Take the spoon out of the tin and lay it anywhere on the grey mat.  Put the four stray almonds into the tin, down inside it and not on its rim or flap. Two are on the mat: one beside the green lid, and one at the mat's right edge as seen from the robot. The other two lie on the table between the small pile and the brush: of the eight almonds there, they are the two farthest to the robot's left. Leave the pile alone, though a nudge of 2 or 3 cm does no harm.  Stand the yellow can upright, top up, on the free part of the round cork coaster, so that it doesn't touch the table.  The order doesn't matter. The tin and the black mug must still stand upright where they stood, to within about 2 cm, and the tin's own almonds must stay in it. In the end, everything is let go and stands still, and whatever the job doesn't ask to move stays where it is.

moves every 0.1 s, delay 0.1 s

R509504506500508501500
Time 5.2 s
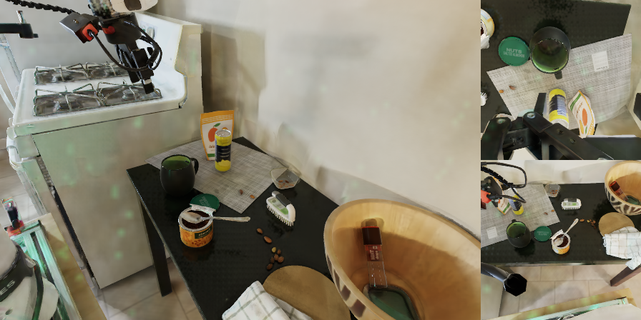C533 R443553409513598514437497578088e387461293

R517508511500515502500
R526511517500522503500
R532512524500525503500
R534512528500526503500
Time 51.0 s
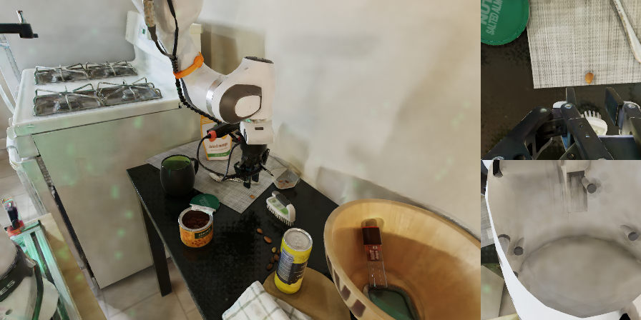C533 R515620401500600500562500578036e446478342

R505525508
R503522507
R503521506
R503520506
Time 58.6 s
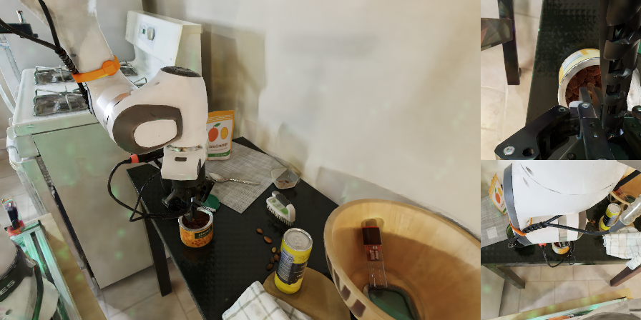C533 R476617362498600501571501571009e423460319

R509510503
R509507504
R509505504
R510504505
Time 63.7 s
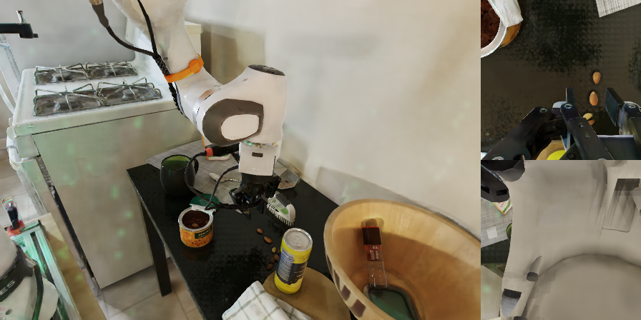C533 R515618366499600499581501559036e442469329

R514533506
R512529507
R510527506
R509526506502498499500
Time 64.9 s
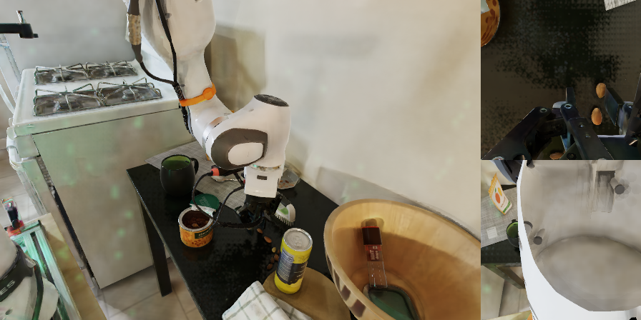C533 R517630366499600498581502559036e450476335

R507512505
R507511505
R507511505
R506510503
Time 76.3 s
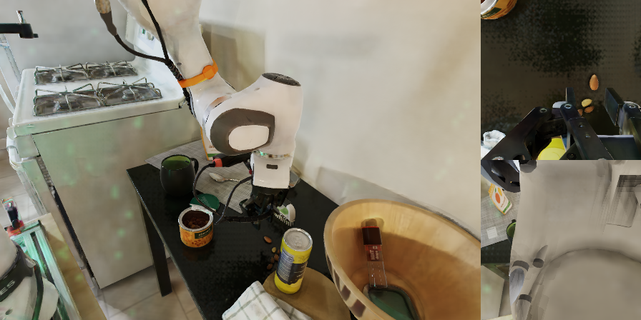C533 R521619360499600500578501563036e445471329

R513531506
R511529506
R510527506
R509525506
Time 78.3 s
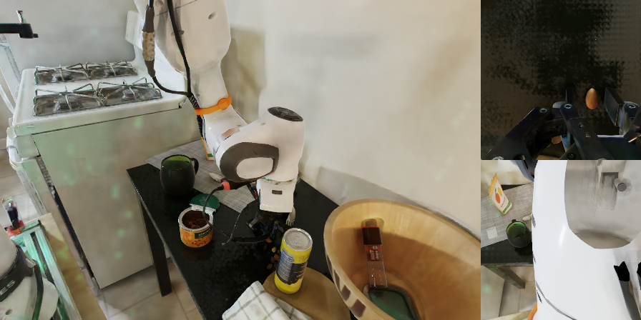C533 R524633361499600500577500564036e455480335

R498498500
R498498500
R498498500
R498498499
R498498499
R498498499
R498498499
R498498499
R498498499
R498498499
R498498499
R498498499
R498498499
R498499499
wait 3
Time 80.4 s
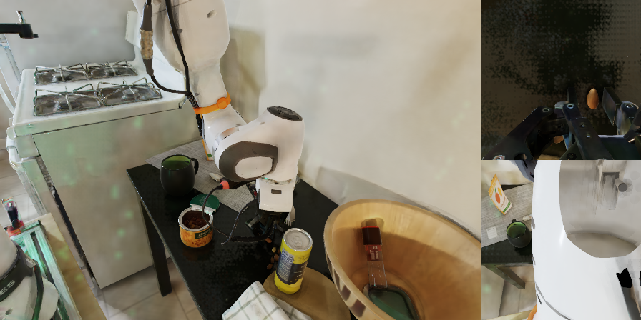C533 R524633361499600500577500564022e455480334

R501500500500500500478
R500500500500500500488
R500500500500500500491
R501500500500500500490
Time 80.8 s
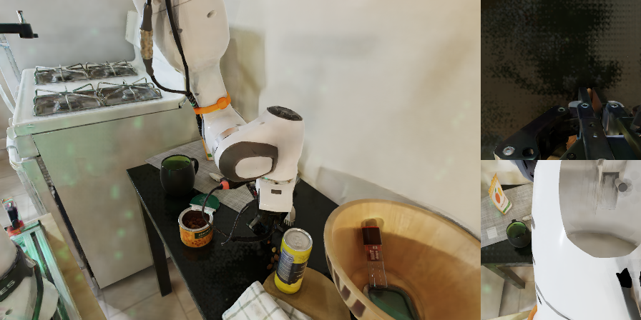C533 R524633361499600500577500564010e454479334

R497483500500500500491
R494467501
R485447500
R476432499
R457434498
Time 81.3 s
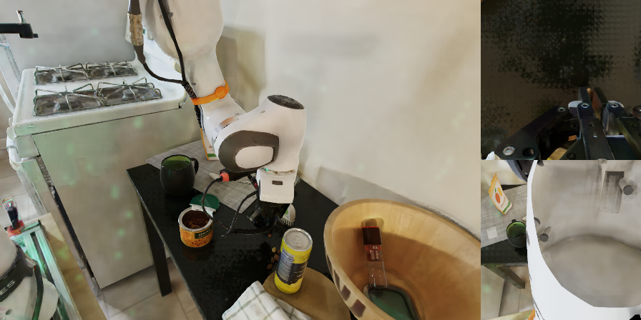C533 R523622362499600502577500564010e448474331

R441441498
R434462497
R435479496
R439490494
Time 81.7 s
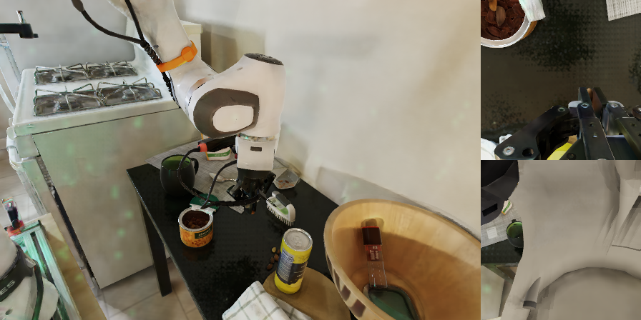C533 R507608364499600502576500565010e433464323

R458496494
R462498497
R462498500
R457499502
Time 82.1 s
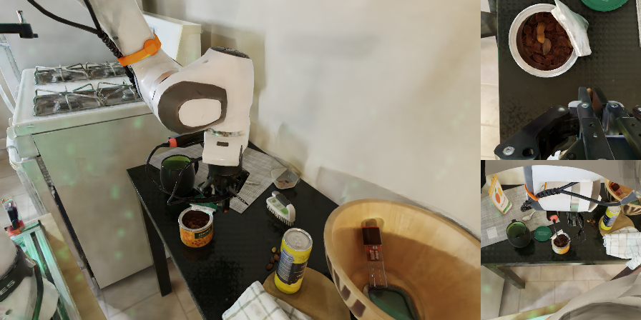C533 R493608362496600500576503565010e425461317

R466499503500501497491
R472506503500501497491
R479512503501501496490
R483517503500501496491
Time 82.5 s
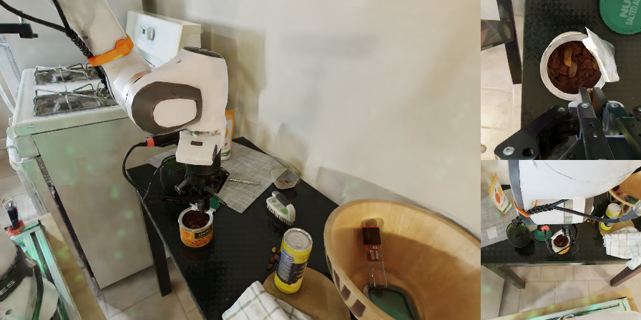C533 R482609362497600500576503565010e420459315

R487516503500501497491
R493516504
R499517505
R503518505
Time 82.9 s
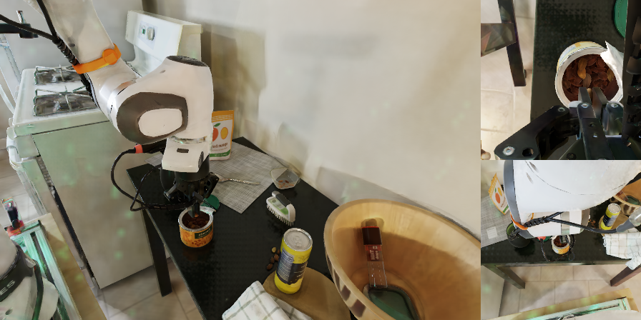C533 R478612362497600500576502565010e421459316

R503518506
R503517507
R503517507
R503516507
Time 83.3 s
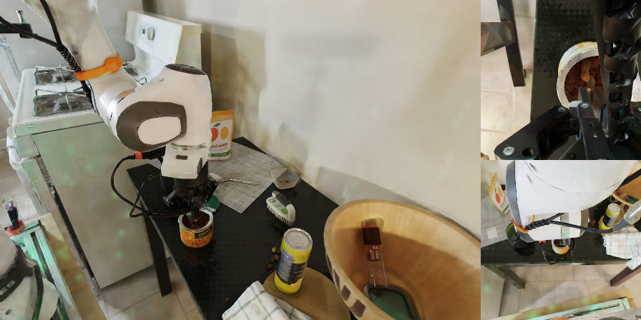C533 R478616361498600500576502565010e423460318

R503515508
R503512508
R504509508
R504507508
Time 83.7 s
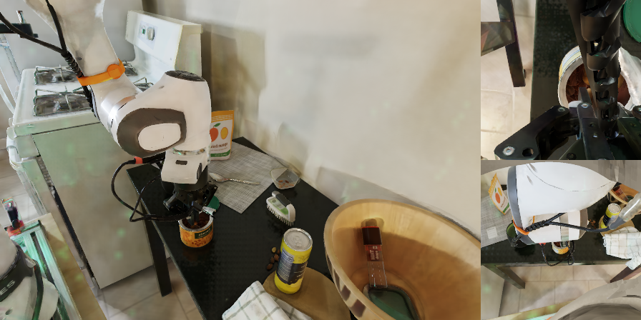C533 R477618361498600499576502565010e425461320

R504506509
R505505509
R504505509
R504505507
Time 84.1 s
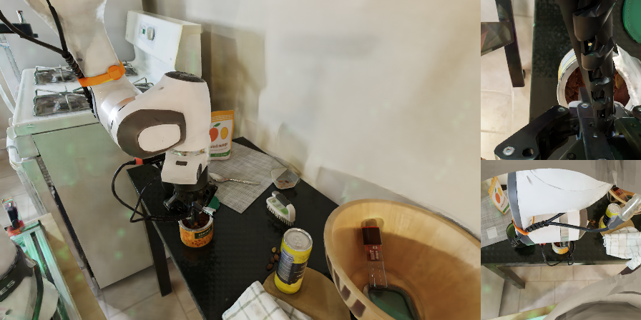C533 R478619362499600500576501565010e426461321

R503504505
R503503503
R502501502
hold
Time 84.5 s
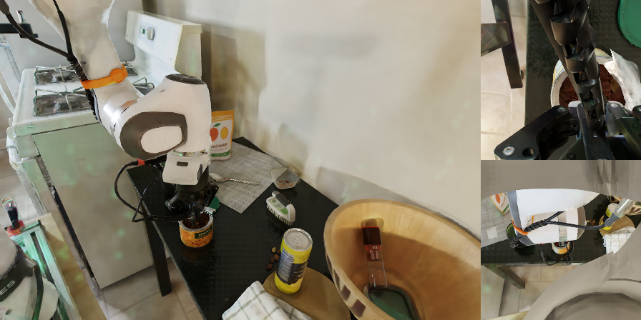C533 R479620363499600500577501564010e427462322

hold
hold
hold
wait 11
R499499499500500500514
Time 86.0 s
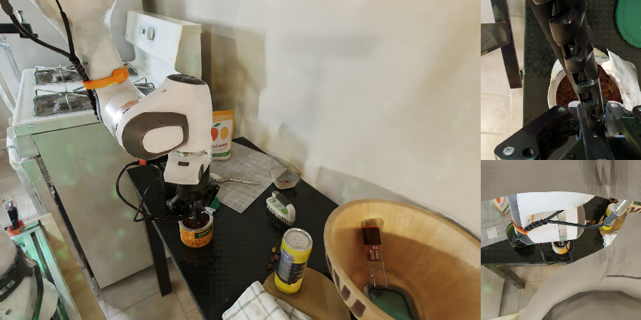C533 R479620364499600500577500564010e427462323

R499499499500500500512
R499499498500500500512
R499500498
R499488499
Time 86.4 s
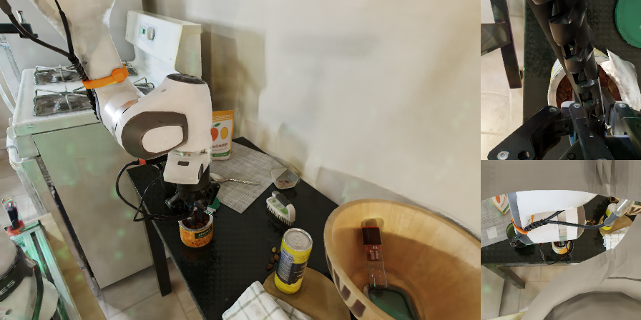C533 R479620363499600500577500564022e426462322

R500477499
R500459499500500500540
R500446498499500500540
R500437497499500500540
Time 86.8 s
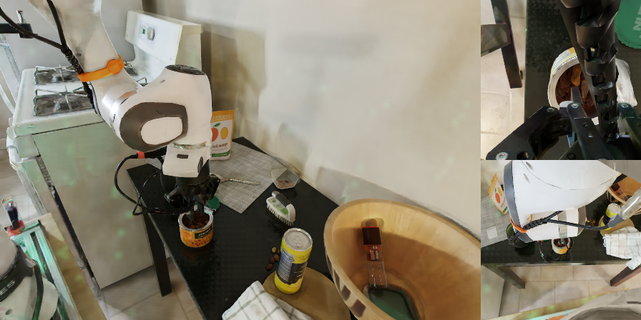C533 R479612364499600501577500564035e420460316

R501433495500500500540
R502439495500500500540
R503446494499500499534
R504465494498500499525
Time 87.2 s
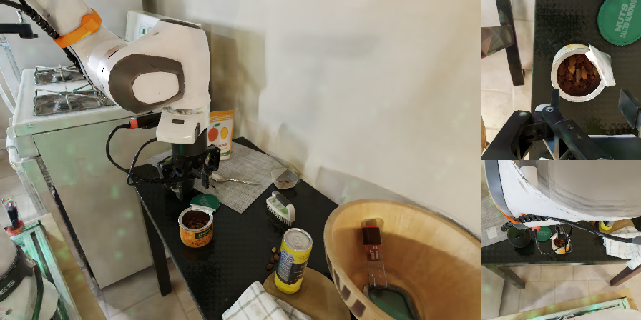C533 R478594365499600502577499564073e408458304

R505481494498500500515
R505493495498500500506
R505500496
R505501496497500501500
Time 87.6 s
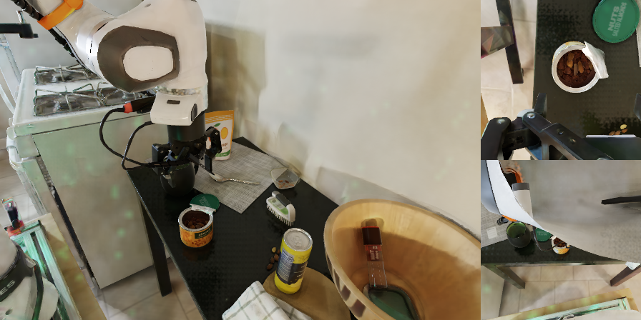C533 R478589364500600503577498564088e403458299

R505501496497500501500
R506501497
R506501499
R505501501
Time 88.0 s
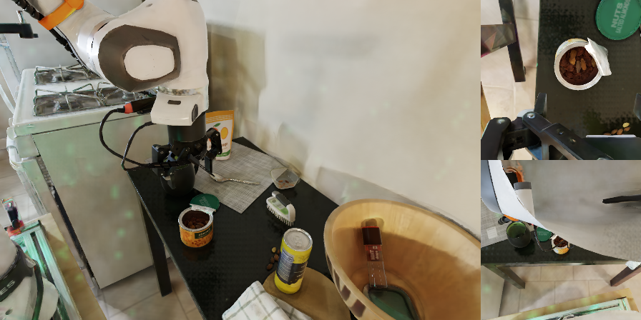C533 R478589363499600501577500564088e403458299

R503501502
R501501501
hold
hold
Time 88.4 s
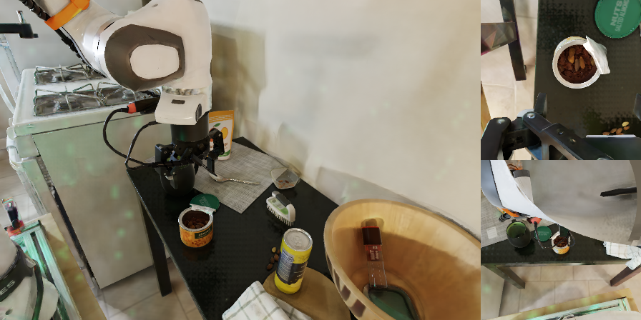C533 R479590363499600500577501564088e404458300

hold
hold
hold
hold
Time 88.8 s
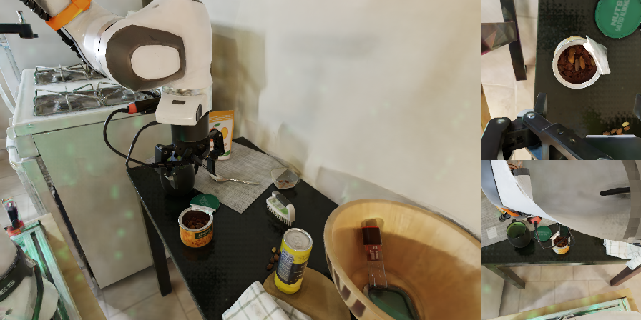C533 R479590363499600500577501564088e404458300

hold
hold
hold
hold
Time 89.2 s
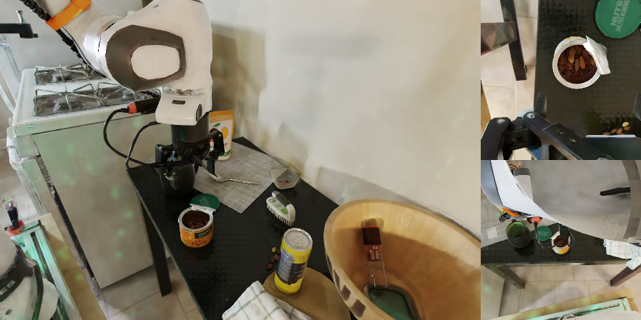C533 R479590363499600500577501564088e404458300

hold
hold
hold
hold
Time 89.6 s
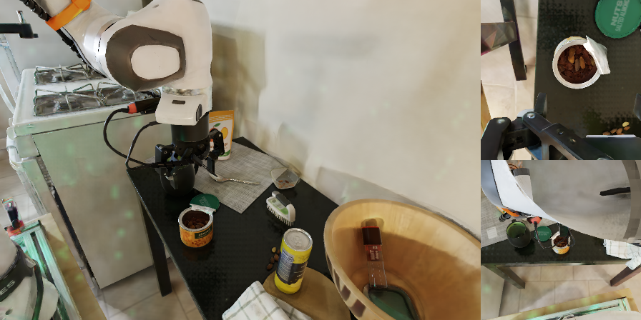C533 R479590363499600500577501564088e404458300

done
